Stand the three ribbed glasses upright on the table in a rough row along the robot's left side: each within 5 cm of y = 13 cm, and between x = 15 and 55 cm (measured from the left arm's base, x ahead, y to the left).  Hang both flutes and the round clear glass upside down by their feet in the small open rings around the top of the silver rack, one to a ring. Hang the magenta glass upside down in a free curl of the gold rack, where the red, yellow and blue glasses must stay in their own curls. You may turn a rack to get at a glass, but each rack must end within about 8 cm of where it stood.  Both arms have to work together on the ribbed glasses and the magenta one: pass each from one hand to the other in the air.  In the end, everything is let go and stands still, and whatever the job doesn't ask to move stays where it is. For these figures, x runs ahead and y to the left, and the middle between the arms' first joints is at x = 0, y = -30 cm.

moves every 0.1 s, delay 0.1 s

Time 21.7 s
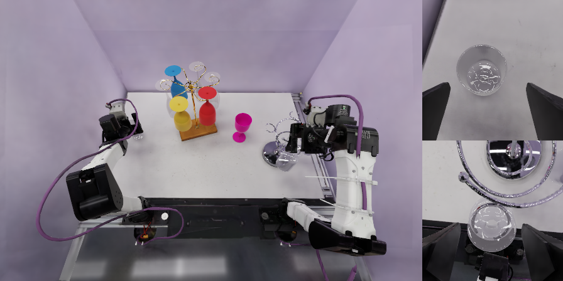C559 R584646333485583554599512509074 L399681378485547587597491522091

R500500503503499499500 L553498454487500445500
R499501502 L558493455487500441500
L560487456486500439500
L560480458486499439500
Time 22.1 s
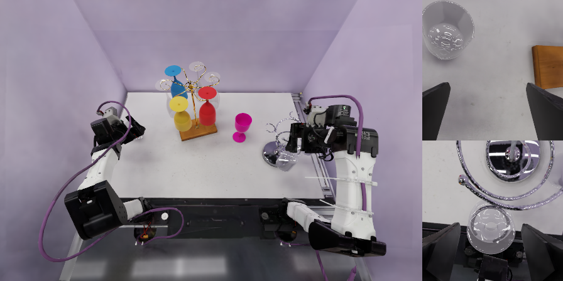C559 R584646334485582556599512509074 L411679368506553585586455523091

L560476459484498439500
L560473459483498439500
L558471458480498439500
L555471457477498440500
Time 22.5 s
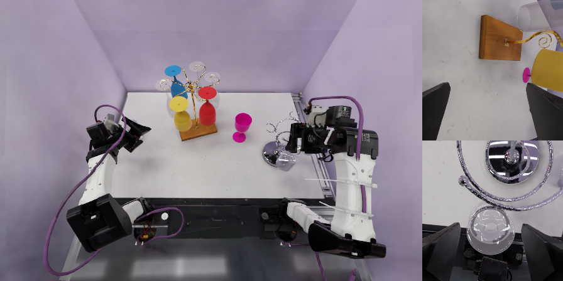C559 R584646334486581557599511509074 L427672359531550581554421528091

L554474455472499440500
L553476455469500441500
L550477457467501445500
L546477459467502448500
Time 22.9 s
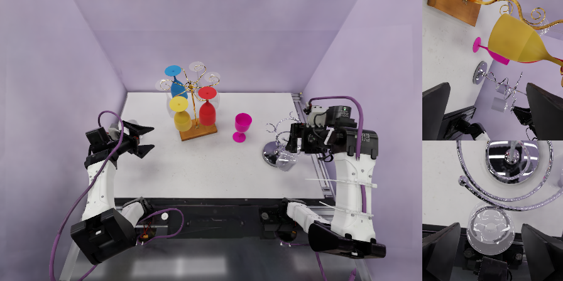C559 R584646334486581557599511509074 L442663350552542574512410543091

L539481466470504457500
L531486471474504465500
L520492479479503475500
L513497484484502482500
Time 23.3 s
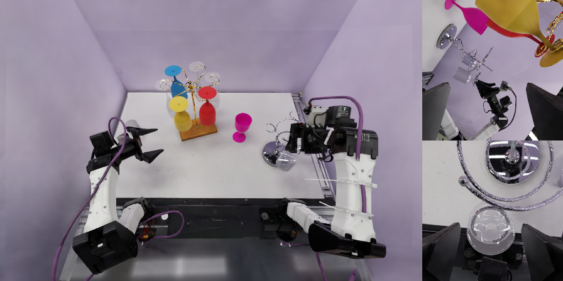C559 R584646334486581557599511509074 L452656342567535565483421559091

L508500488487502487500
L507501489489502490500
L507502490491502491500
L506502490491502492500
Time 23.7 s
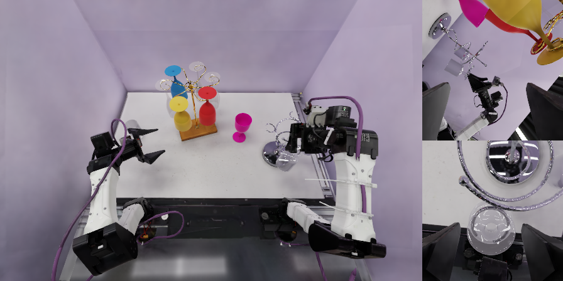C559 R584646334485581557599511510074 L453655341569534564479425562091

L505502491492502493500
L504502493494502495500
L503501495496501497500
L501501498
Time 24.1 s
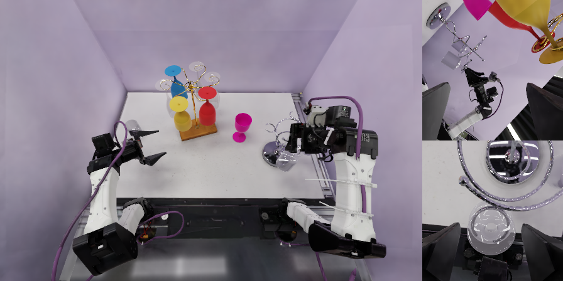C559 R584646334485581557599511510074 L455655339572533561476430567091

hold
hold
hold
hold
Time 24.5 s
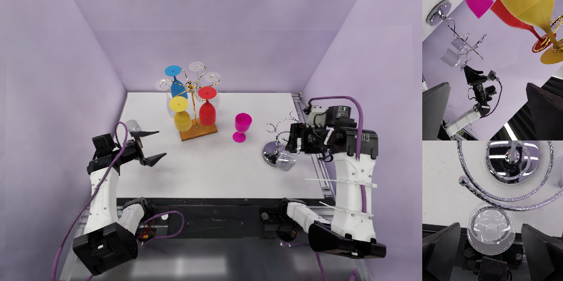C559 R584646334485581557599511510074 L455655338572534560475431568091

R500500500499500500471
R500500500499500500471
R500500500499500500479
R500500500499500501490
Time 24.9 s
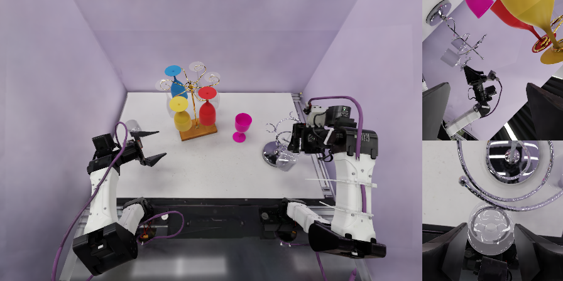C559 R584646334485581557599511510057 L455655338572534560475431568091

R500500500499500501490
R500500500500500500490
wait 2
R500495500
R499489500
R499489500
R499490500
R499490499504500499490
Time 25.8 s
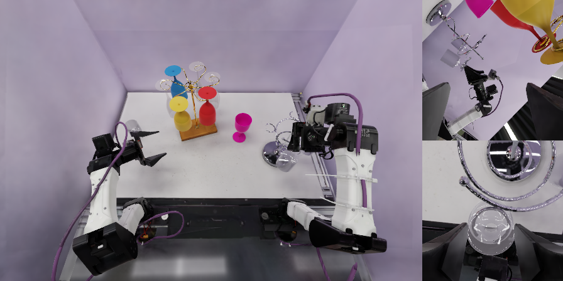C559 R584646334485583553599512510057 L455655338572534560475431568091

R499490500505500499490
R499490500505500499490
R499490501505501499490
R500490501505501500490
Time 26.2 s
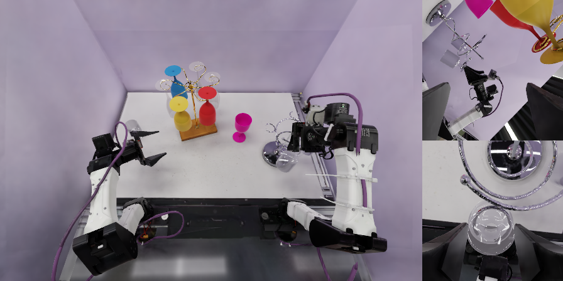C559 R584646334485583553599512510057 L455655338572533560475431568091

R501491501505501500490
R501494501504501500490
R501497502
R501499503
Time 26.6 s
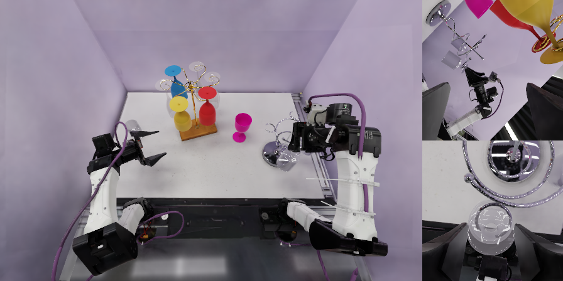C559 R584644333485581556599511511057 L455655338572533560475431568091

R501500503
R501500503
R500500503
R501500503
R501501503
